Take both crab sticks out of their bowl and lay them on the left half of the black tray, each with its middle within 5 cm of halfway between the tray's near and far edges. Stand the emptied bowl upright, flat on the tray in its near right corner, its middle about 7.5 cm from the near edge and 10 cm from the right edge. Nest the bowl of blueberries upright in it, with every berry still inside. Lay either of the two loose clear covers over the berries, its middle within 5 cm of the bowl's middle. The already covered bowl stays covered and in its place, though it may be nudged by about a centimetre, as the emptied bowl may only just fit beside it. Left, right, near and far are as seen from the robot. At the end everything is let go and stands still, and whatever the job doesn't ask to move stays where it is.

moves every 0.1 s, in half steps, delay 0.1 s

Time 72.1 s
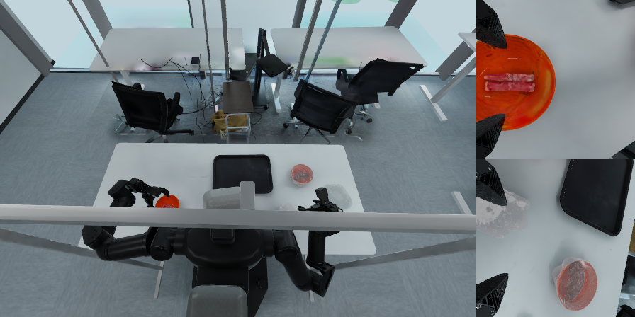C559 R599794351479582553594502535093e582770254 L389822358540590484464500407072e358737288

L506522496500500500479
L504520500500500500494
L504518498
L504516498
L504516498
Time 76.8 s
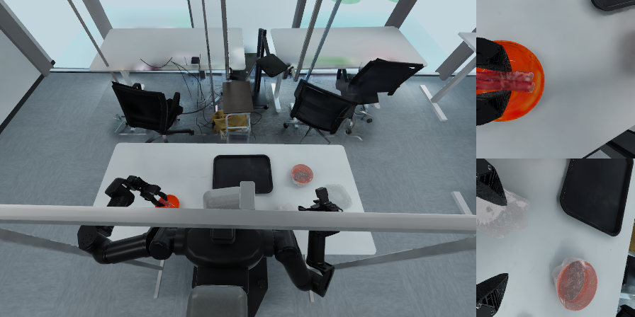C559 R599794351479582553594502535093e582770254 L390810357540590484464500407024e357733284

hold
L500498500500500500490
hold
hold
hold
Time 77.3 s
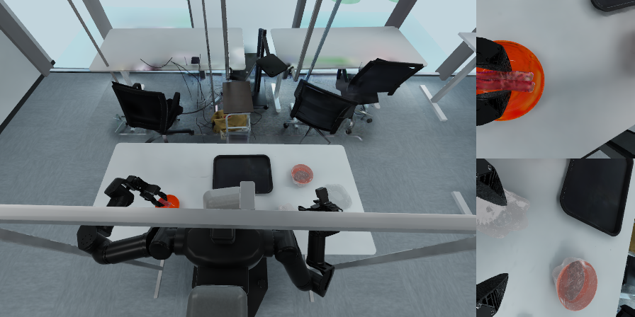C559 R599794351479582553594502535093e582770254 L390809357540590484464500407025e357732285

L500500500500500500504
L500498502e498496504
L501492512500498498490e497486510
L500486526500494498490e494472521
L499482538500490498490e491458533
L502478550500486498504e492446543
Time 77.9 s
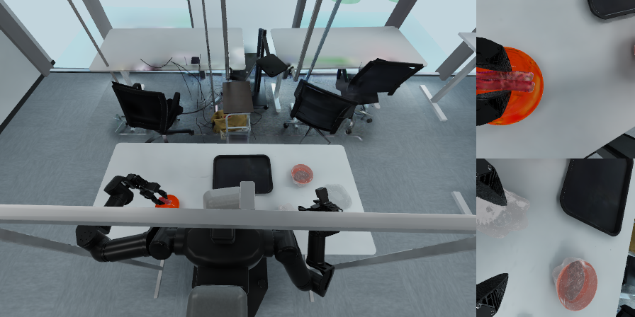C559 R599794351479582553594502535093e582770254 L391807361542589486467501406025e356728288

L505474564500484500500e495438557
L515472579500484500490e500432570
L526474592502482500490e509430584
L539480603502480502490e520434595
L547486608500480502490e533436602
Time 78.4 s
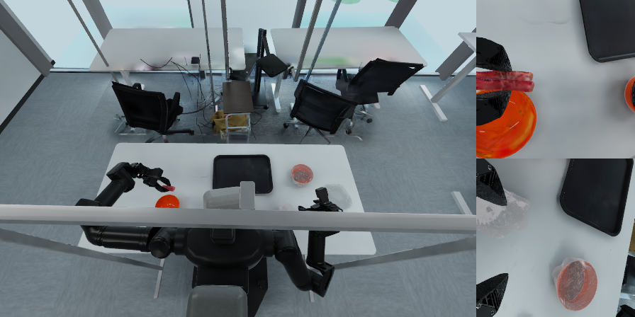C559 R599794351479582553594502535093e582770254 L397800383547588496485503401025e358711307

L568494615502482502504e548444612
L586506613502482502500e560454615
L604518608502482502490e574466614
L617532600502482504490e586480613
L632544585500484504490e598492608
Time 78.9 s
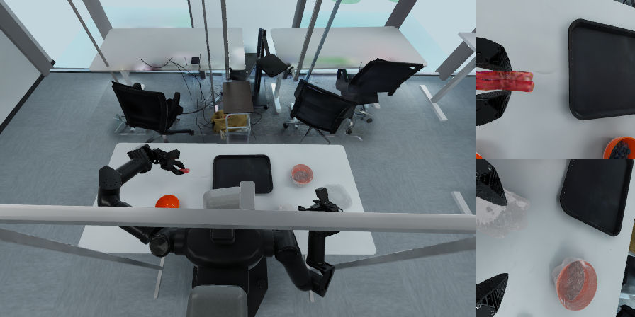C559 R599794351479582553594502535093e582770254 L421801412547588507505505400025e374701334

L644552568498486502504e605506599
L649562548498488502500e610516587
L651568527496488502490e609524573
L647568507496490504490e608530561
L640566494496492502490e602532547
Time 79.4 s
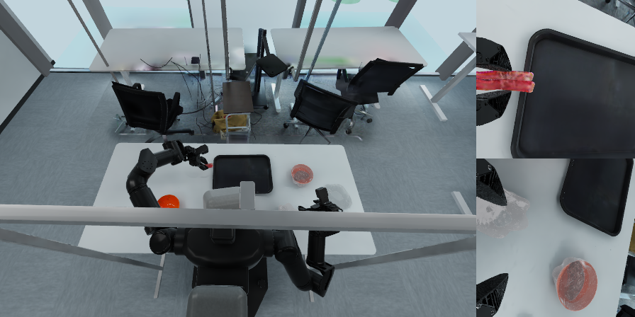C559 R599794351479582553594502535093e582770254 L454814424545589512518504402025e396703353

L629560481494494503504e593534536
L608556475494494503500e580532525
L592542474496496500490e566526516
L562532479496498502490e547520510
L535518487e529512506
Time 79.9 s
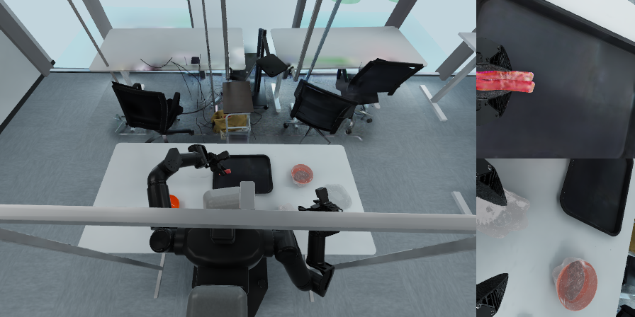C559 R599794351479582553594502535093e582770254 L483828418542590510523499403025e416710361

L516506497500500500504e512504501
L502502502
L498502504502498500490
hold
hold
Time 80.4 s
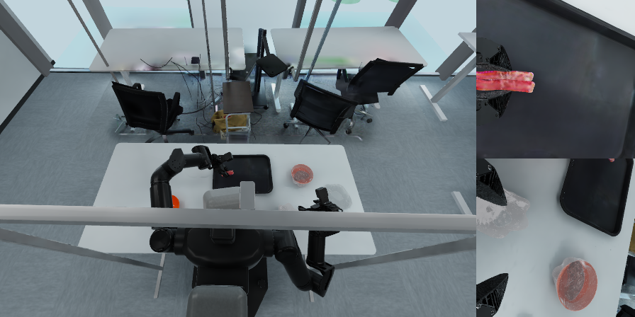C559 R599794351479582553594502535093e582770254 L485829418542590510524500403024e419711361

L500500500500500500504
hold
L500512502e504510502
L500536502500500500490e510530501
L498546498e512534501
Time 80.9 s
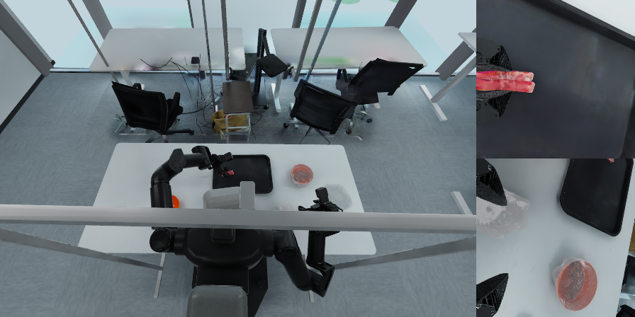C559 R599794351479582553594502535093e582770254 L485830418542590511524500403024e420712361

L498530496498500500504e508520499
L500508500
hold
L502498500502500500490
hold
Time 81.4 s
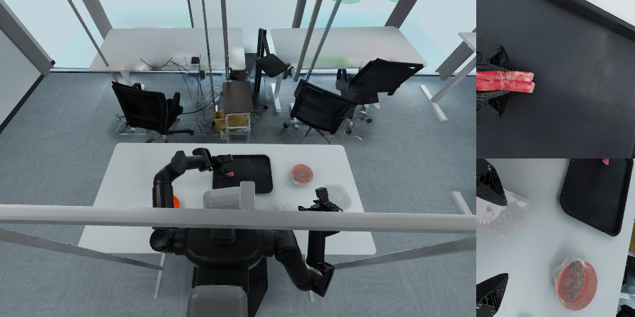C559 R599794351479582553594502535093e582770254 L485835418542590510524500403024e421716361

L500498500500500500504
L500498504
hold
hold
hold
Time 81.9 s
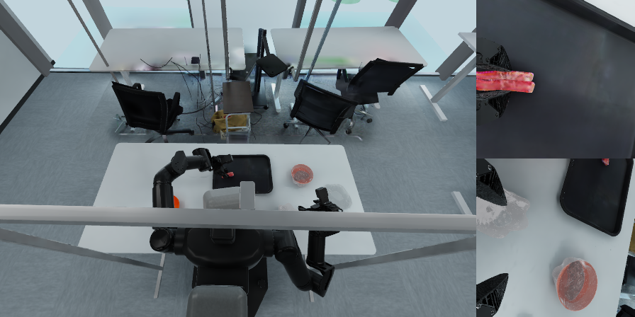C559 R599794351479582553594502535093e582770254 L485835418542590510524500403024e421716361

L500498500500500500520
L500498500500500500520
L500486500500500500516
L500476500500500500506
L500470502
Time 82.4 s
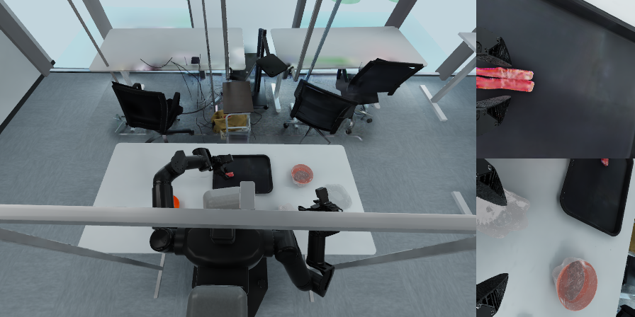C559 R599794351479582553594502535093e582770254 L485833418542590510524500403043e420714361

L498470502e480488498
L498470500e480490498
L504470502
L504482500
L500492500
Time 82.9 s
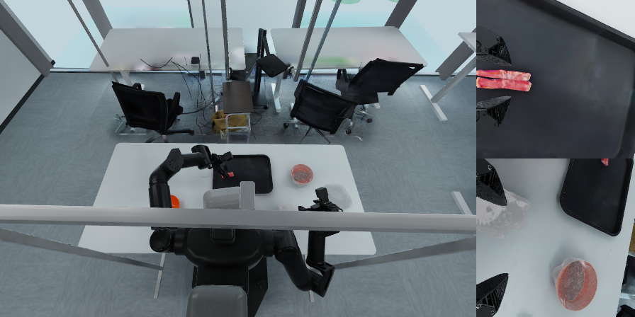C559 R599794351479582553594502535093e582770254 L485826418542590510524500403043e417711361

hold
hold
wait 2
L492500501e498500500
L474498502498496500500e484500497
L448498506496492500500e465500493
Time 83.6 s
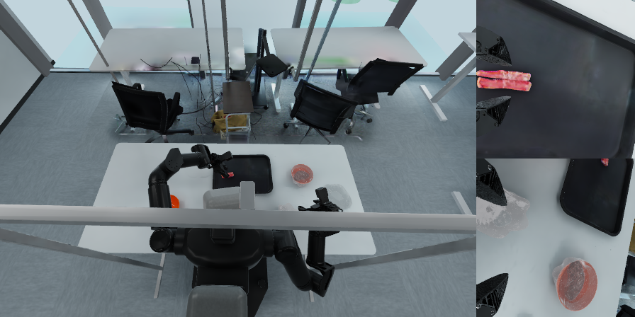C559 R599794351479582553594502535093e582770254 L484826418542590510524499403043e416710361

L422494509496488500500e445498487
L400492507494486499500e428498480
L382490500492482497500e415498471
L367488495492478497500e404498460
L358486486492476495500e397500449
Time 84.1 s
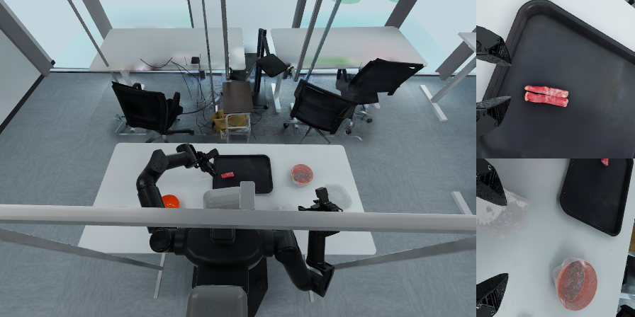C559 R599794351479582553594502535093e582770254 L460824418542590510536494407043e400710355

L352484479491474493500e392502435
L347484467491474493500e393504421
L350484455493472491500e396506409
L355484444493472489500e403510398
L360486434493472489500e412514389
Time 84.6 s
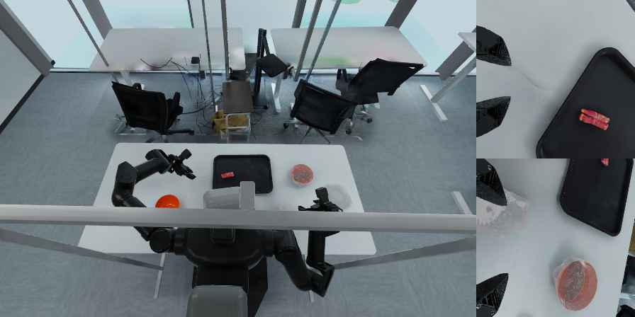C559 R599794351479582553594502535093e582770254 L419821408546588513557483419043e373712334

L371486429495470490500e424516382
L383486422497472488500e435518377
L397488419497474488500e449520376
L407492418497472490500e464522379
L421492420497474490500e476522386
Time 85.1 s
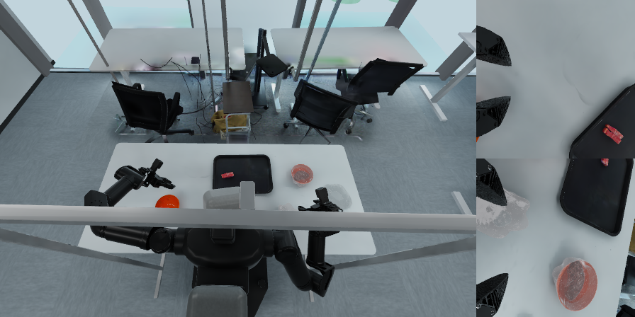C559 R599794351479582553594502535093e582770254 L392818391549585520571475434043e358715308

L431494422497478490500e485520395
L444496429499480492500e494520404
L461498439501482492500e499520418
L470498450499486494500e502514434
L479500462500490496500e504510453
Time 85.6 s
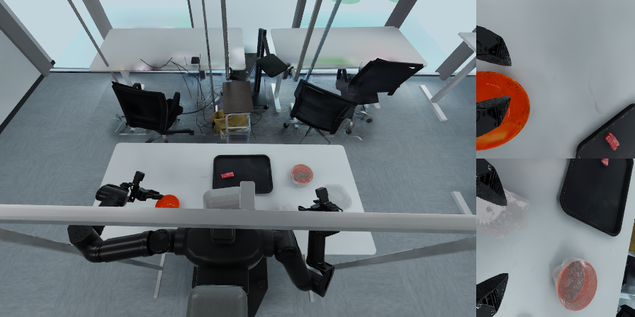C559 R599794351479582553594502535093e582770254 L378817373551581528579468448043e355720284

L488500479e504506474
L495500490e501504490
hold
hold
hold
